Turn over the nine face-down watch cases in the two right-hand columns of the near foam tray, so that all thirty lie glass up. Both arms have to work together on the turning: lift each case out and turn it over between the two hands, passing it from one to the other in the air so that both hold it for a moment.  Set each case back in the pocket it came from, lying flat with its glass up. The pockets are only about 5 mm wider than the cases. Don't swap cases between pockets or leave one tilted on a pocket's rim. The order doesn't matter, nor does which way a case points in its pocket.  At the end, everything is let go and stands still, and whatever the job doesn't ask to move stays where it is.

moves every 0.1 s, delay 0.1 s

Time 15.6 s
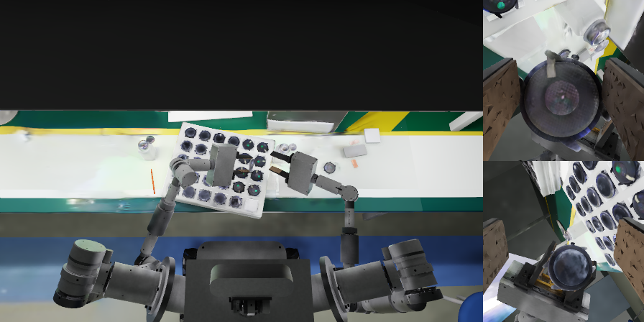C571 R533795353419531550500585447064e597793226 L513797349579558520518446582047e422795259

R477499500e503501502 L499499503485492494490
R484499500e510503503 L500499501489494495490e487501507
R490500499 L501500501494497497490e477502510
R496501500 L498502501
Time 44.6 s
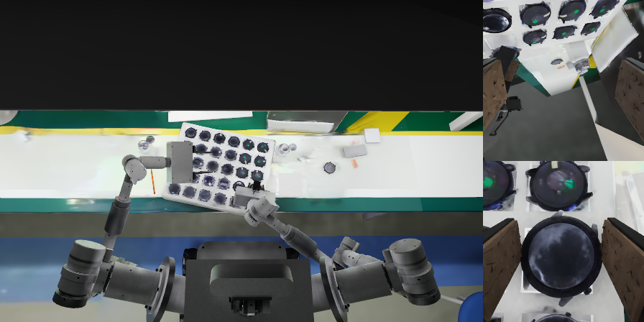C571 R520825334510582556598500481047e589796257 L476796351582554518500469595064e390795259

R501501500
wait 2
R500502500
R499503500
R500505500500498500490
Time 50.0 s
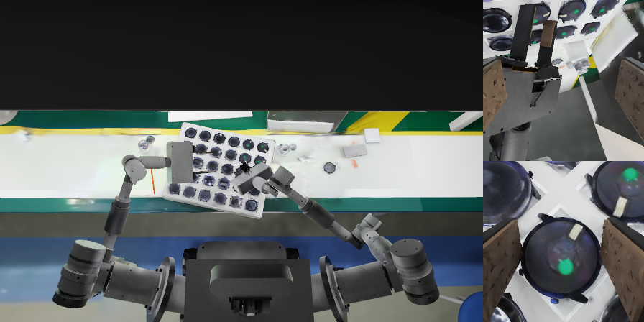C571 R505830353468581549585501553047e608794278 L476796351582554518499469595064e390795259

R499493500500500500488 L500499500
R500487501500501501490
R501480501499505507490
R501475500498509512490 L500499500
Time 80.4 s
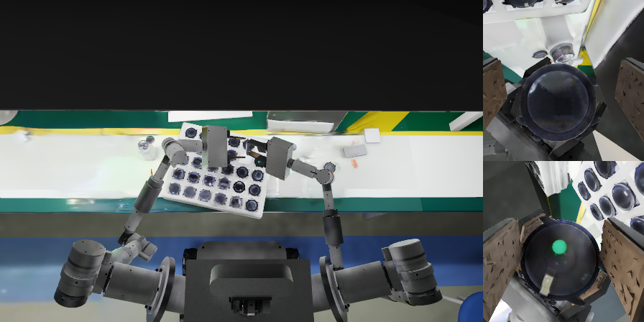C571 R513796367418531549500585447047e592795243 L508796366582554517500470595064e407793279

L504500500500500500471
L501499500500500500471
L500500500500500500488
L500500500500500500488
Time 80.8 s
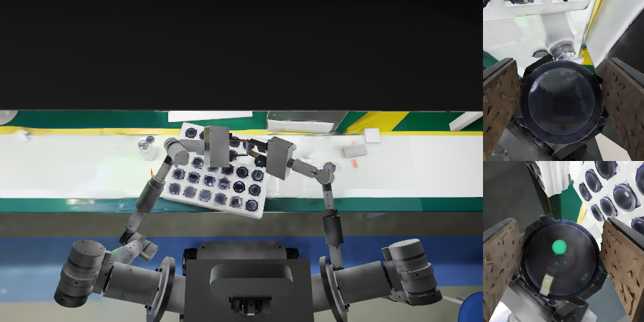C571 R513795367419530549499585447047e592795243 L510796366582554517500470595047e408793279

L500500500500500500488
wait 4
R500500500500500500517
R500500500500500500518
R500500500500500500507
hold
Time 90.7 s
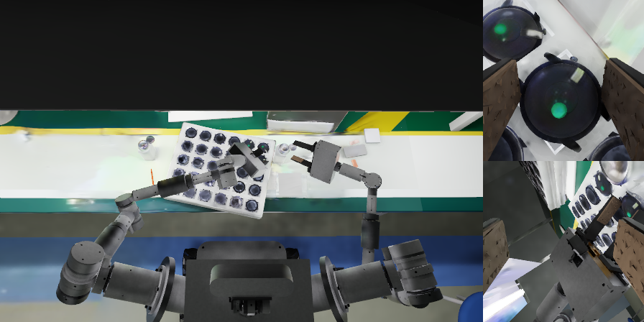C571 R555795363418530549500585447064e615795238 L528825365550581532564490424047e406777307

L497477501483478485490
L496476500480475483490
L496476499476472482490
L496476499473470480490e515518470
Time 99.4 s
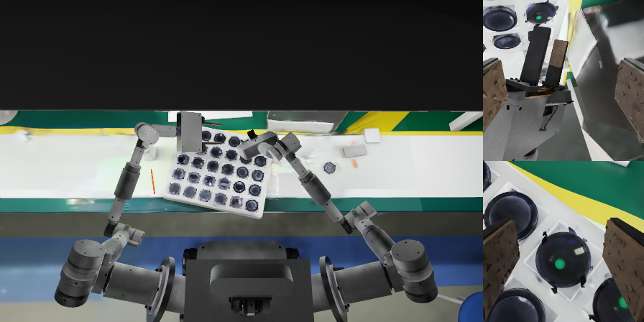C571 R513821385473581552589500545051e599788290 L484796381583553518499469595064e394789286

R501509499500498500500
R500504499
hold
hold
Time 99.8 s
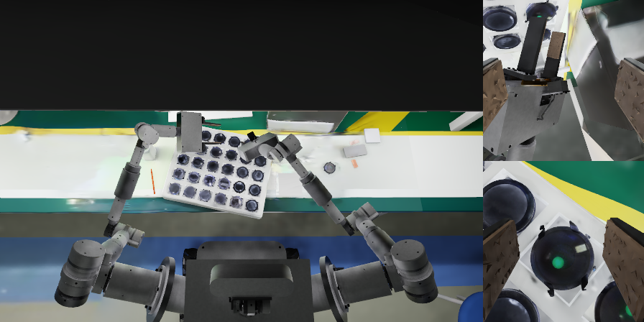C571 R513824385472581552588500547051e601789289 L484796381583553518499469595064e394789286

hold
R500502501
R500504501500499500500
R501507500500498500500
R501509500500498500500
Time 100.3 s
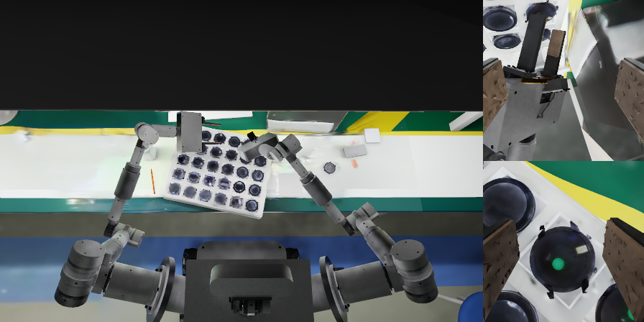C571 R513825385471581551587500548050e601789289 L484796381583553518499469595064e394789286

R501510500500498500500
R500509500500497500500
R500507500
R501505501500499500500
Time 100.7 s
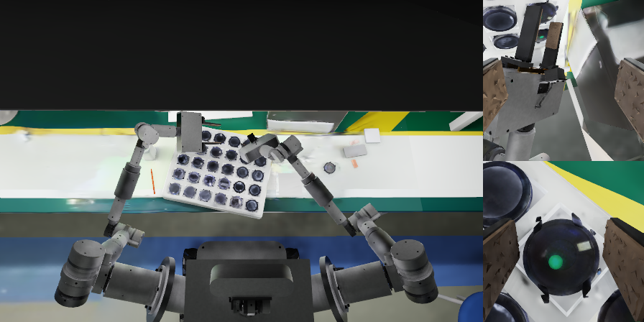C571 R513829385470581550586500552050e602789289 L484796381583553518499469595064e394789286

R500504500
R500503500
hold
hold
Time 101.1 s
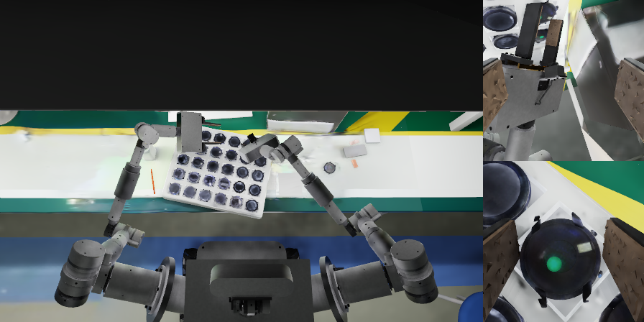C571 R513830385469581550585500552050e603789288 L484796381583553518499469595064e394789286

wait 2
R500501499499500500485
R500501499499499500485
R500500500500500500488
R499499501500500499489
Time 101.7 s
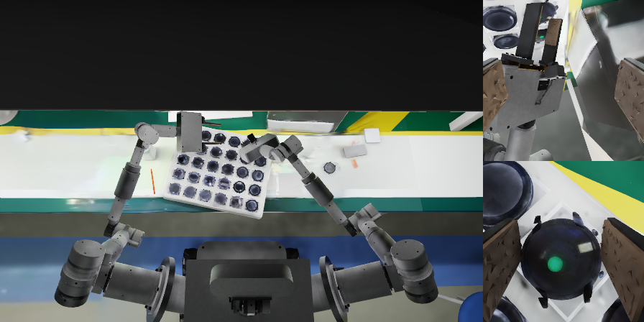C571 R512830385468581550585501553047e603789289 L484796381583553518499469595064e394789286

R499493500500500500489
R500486500500501502490 L500499500
R501481500499505507490
R501476500498509512490
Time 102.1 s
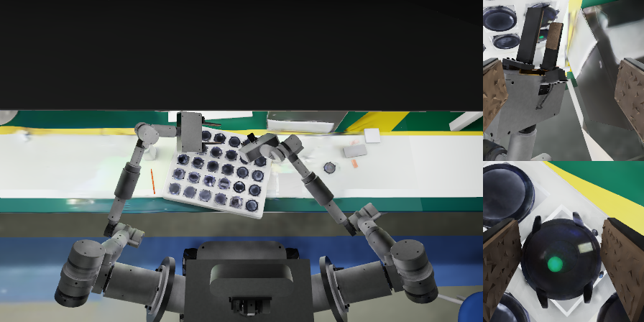C571 R513828385469581550585501553047e603789289 L484796380583553518499469595064e394789286

R502472499495513518490 L500499500
R503469498493516523490
R504468498491519527490 L503499500
R505468497489520531490 L506499501
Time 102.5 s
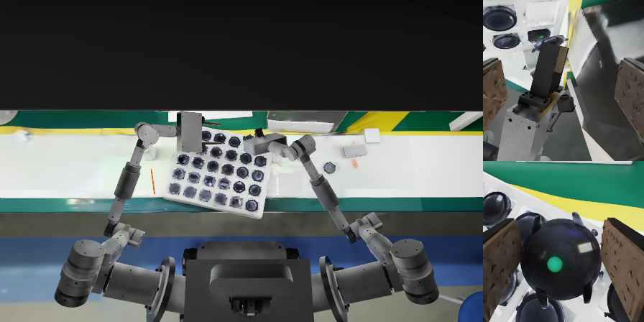C571 R514814385456573552590532530047e602792281 L484796381583553518500469595064e395789287

R504470496486520535490 L513499501
R504473496483519536490 L519499500
R503477496481517536490 L524499499
R503479496479515536490e473500471 L527500499
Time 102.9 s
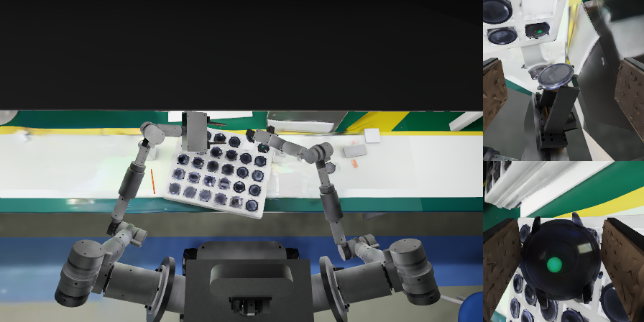C571 R516803384439559553569572499047e598795268 L489796381583554518500469595064e397789288

R502485496479512532490e477498478 L529499500
R502489497480510530490 L528499500
R500496497483507524490 L525499500
R500500497486505520490 L522499500
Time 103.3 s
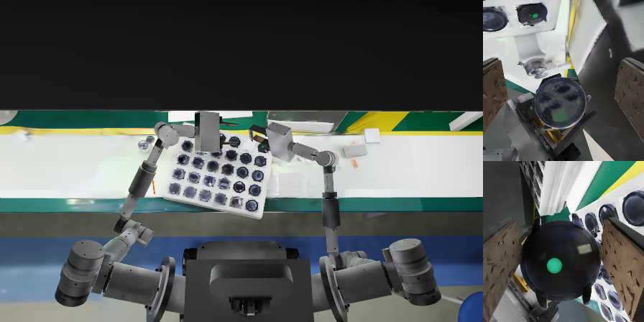C571 R517795382423539551519590460047e588794258 L502796380583554518500469595064e404789290

R499501498490503514490e507502496 L515499500
R499501499493502508490e514503500 L509499499
R501501500497501503490 L505500499
L501500500
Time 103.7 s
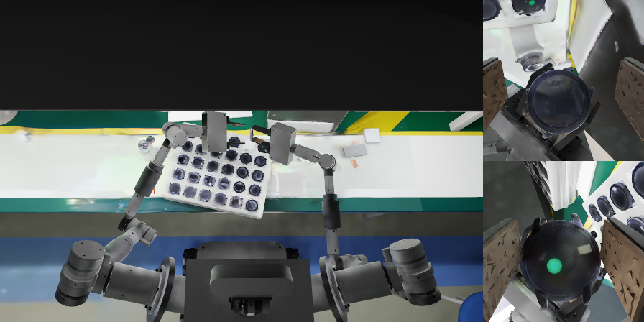C571 R517796382419531550500585448047e588795256 L507796380583554517500469595064e407788291

hold
hold
L504499500
L507499499
L510499499
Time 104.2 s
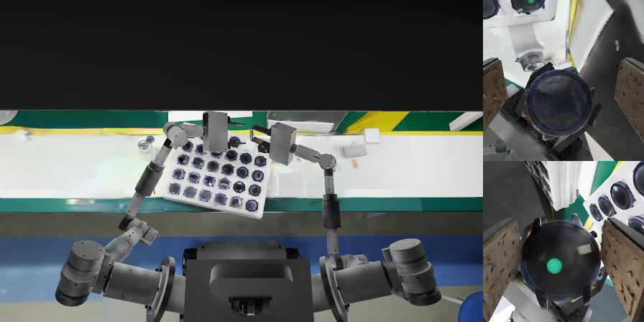C571 R517796382419531550500585447047e589795256 L508796380583554517500469595064e408788291

L513499499
L512499499
L508499500
L504499500500501500471
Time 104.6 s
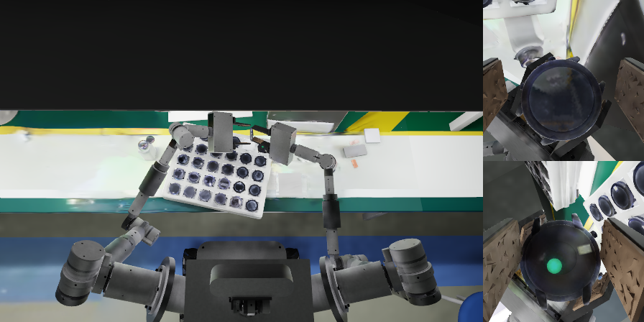C571 R517796382419531550500585447047e589795256 L513796380583554517500469595064e410788292

L501499500500501500471
L500500500500500500488
L500500500500500500488
L500500500500500500488
hold
R500500500500500500518
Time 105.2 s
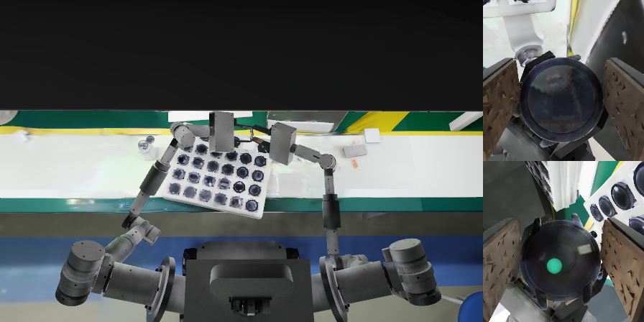C571 R517795382419531550500585447047e589795256 L514796380583554517500469595047e410787292

R500500500500500500518
R500500500500500500506
hold
hold
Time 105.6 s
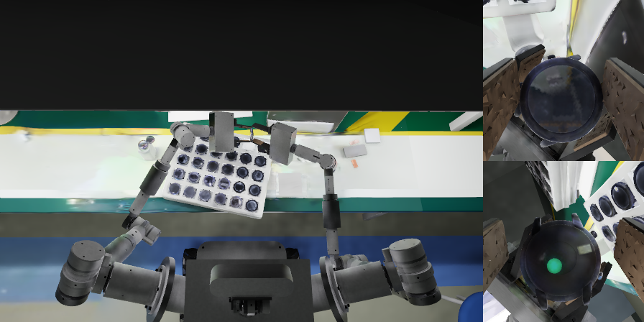C571 R517795382419530550500585447064e589795256 L514796380583554517500469595047e410787292

hold
R502500500
R503500500
R514501500 L500500501504502502490
R525500500e521504501 L500499501508504503490
R537500500e527504500 L500500502513508505490
R545501499 L499502503517511508490
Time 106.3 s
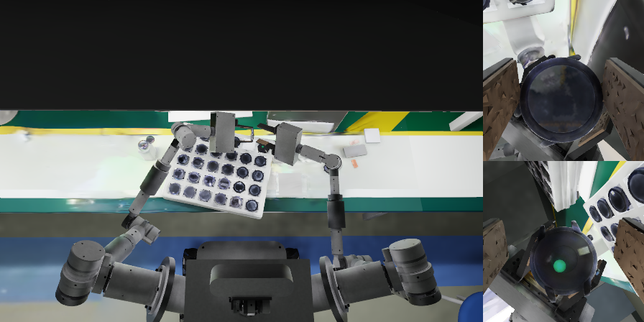C571 R524795381418530549499585447064e594795256 L514796380582555517507461592047e410787293

R549501497 L499503504522515510490
R553501497 L499504505525518511490
R550501497 L499506505528520513490
R546501497 L499508505531523515490
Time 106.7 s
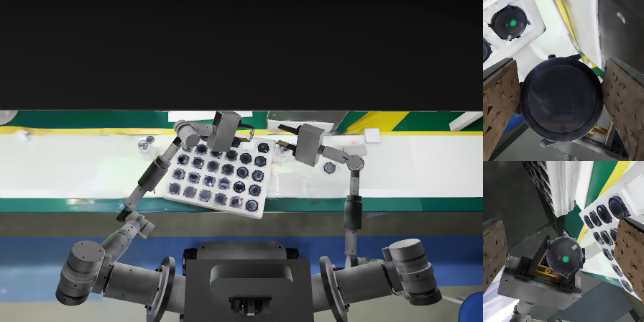C571 R544795380418530549499585447064e604796255 L514797381577561519535435568047e405784298

R536501497 L500510504532526516490
R527501497 L501511505532527517490e494489514
R515500499 L501513503532529518490e496488515
R506500500 L501514503531530518490
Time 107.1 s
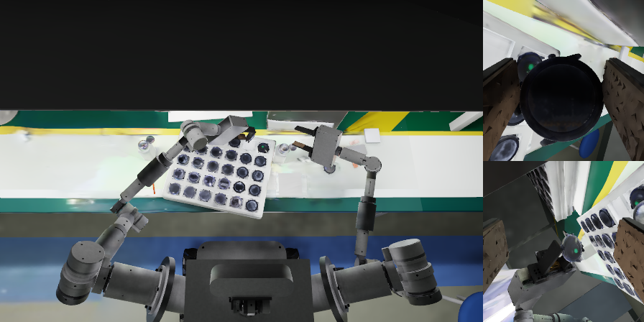C571 R558795379418530549499585447064e611796254 L514802383569569522569428510047e401779305

L502515502529530518490
L502516501528531518490
L502516500525529517490
L502515500522527516490
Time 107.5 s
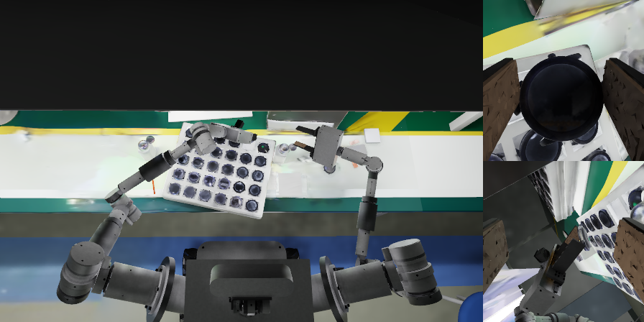C571 R559795379418530549500585447064e611796254 L515809383560577524574459447047e399773312

L501514500518523514490
L501514499516520512490e503494506
L501513500512516509490e504498503
L501512499508513507490
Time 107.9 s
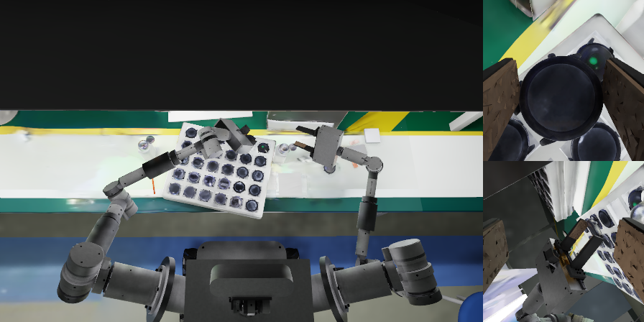C571 R559795379418530549500585447064e611796254 L515814383553581526558488419047e398769316

L501513500505507505490
L500515501502501502490
L500515500501498501490
L500514500501497500490
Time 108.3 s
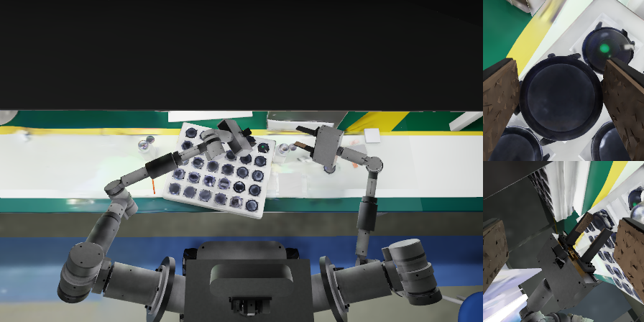C571 R559795379418530549500585447064e611796254 L516820384550582528549500413047e400768316

L500511499
L500508500500499500490
L500504500
hold
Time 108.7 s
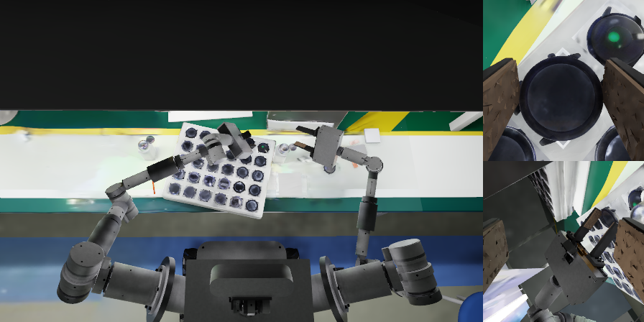C571 R559795379418530549500585447064e611796254 L515825384549582530552500414047e400770314

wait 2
L500501500
L500502500
L501504500500498500490
L501506500
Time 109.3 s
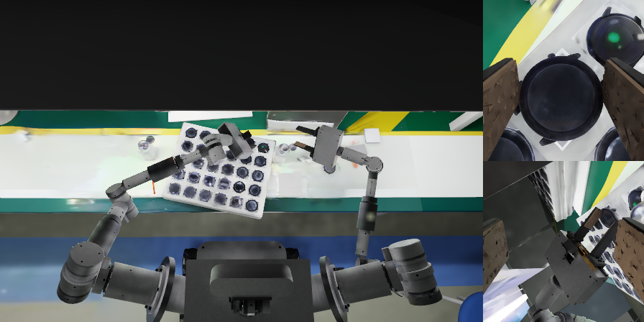C571 R559795379418530549500585447064e611796254 L516825384549582530552501415047e400770314

L500508499
L500507500500499500490
L500505500
L500504500500499500490
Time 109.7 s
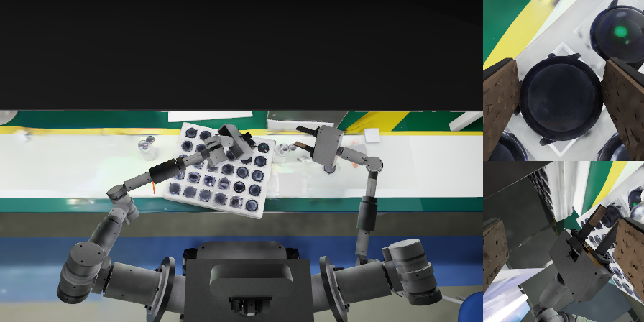C571 R559795379418530549500585447064e611796254 L516828384548582531554501416047e401771313

L500502500500499500514
L501501499500500500510
hold
hold
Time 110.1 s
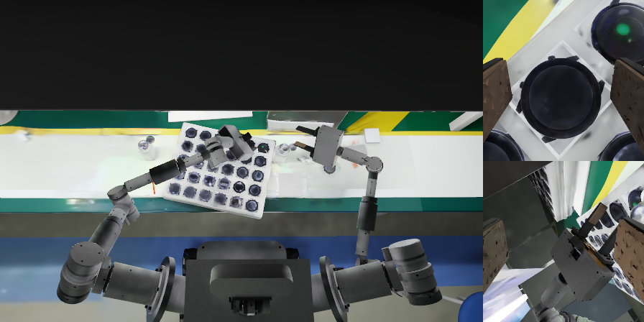C571 R559795379418530549500585447064e611796254 L516829384548582532554501416058e401772313

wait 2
L500494500
L501487500
L509479498500501500500
L517473496500503500500
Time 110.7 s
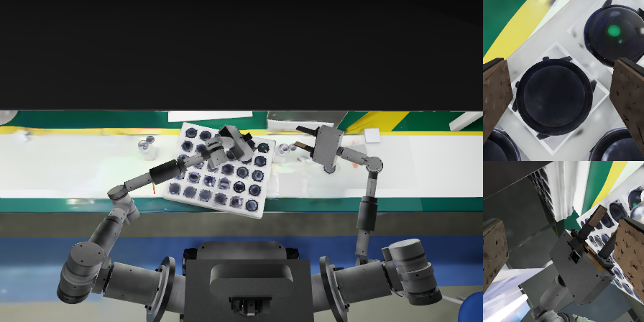C571 R559795379418530549500585447064e611796254 L516828383548582531554501416057e401771313

L523479495500505500491
L527487494500505500491
L526493494500505500500
L523498495500504500500
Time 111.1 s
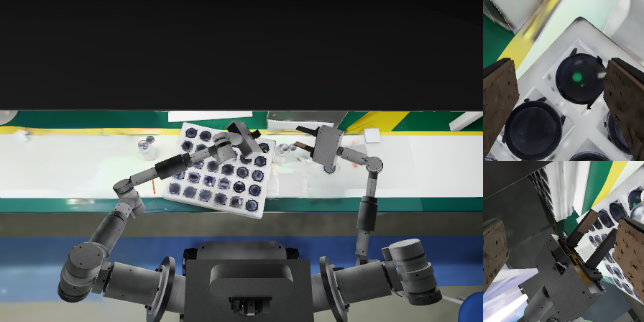C571 R559795379418530549500585447064e611796254 L526818381550582528549500413050e407767317

L514503497
L507507498500499500500
L503512499500497500500e506508492
L501515500500496500500
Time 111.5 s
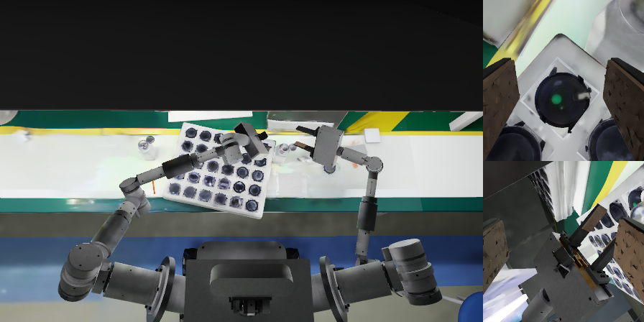C571 R559795379418530549500585447064e611796254 L531820380550582528548501412049e412767318

L500513499500497500500
L500510499500498500500
L500505500
hold
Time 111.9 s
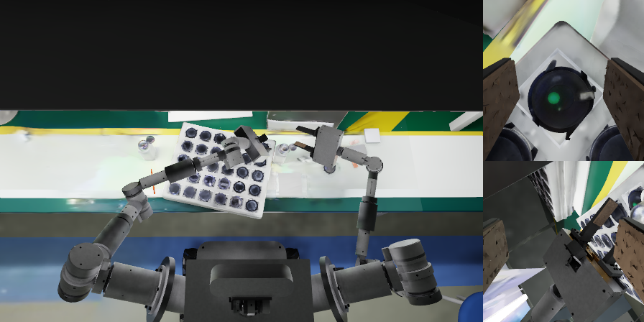C571 R559795379418530549500585447064e611796254 L532824380549582530551500414049e414769315

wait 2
L500502500
L501504501
L501506501500498500500
L501508501
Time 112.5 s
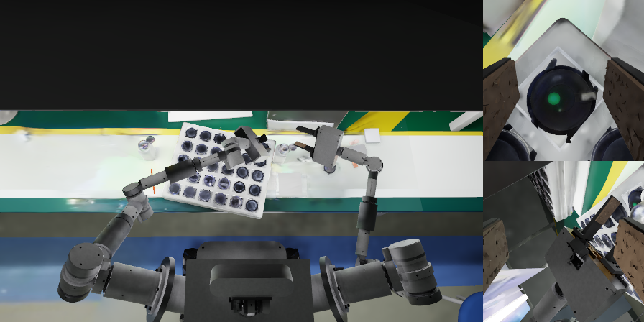C571 R559795379418530549500585447064e611796254 L532826380549582530552500415049e414770315

L500509500500498500500
L500509500500497500500
L500507500
L500505500500499500500
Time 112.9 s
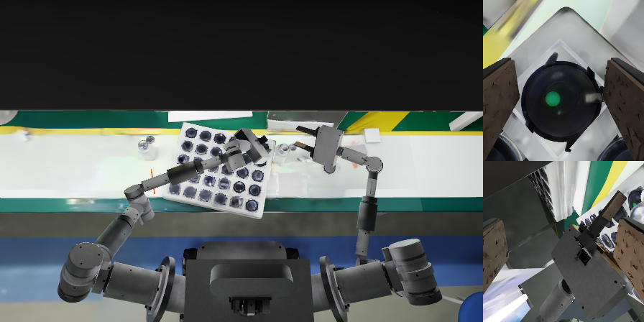C571 R559795379418530549500585447064e611796254 L532829380548582532555500416049e415771313

L500503500
L500502500
hold
hold
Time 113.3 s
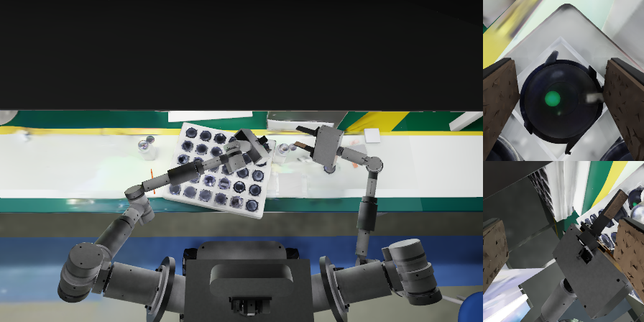C571 R559795379418530549500585447064e611796254 L532830380548582532556501417049e415771313

hold
hold
L500501500500500500486
L500501500500500500486
L499501500500500500488
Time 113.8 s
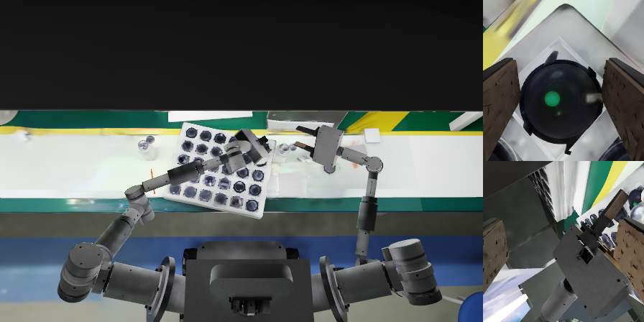C571 R559795379418530549500585447064e611796254 L532830380548582532555500417047e415771313

L499500501500500500489
L499496501499499500489
L499492501
L499487501496494496490
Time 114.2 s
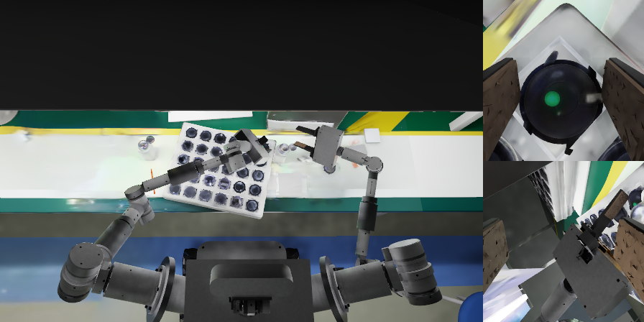C571 R559795379418530549500585447064e611796254 L532830380547582532556500417047e415771313

L499484501493490493490
L498481500490486490490
L497479500487482488490
L497477501483478485490
